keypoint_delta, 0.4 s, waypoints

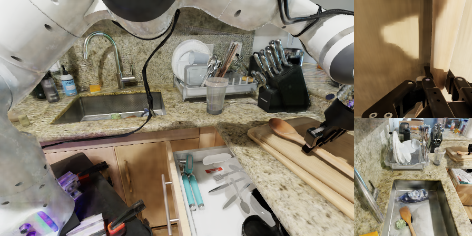R 386 317 414, -11 95 30, -95 -1 -30, 22. Camera 366, -1 46 89, 100 1 0

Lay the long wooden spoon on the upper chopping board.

R503501499481497498523499512
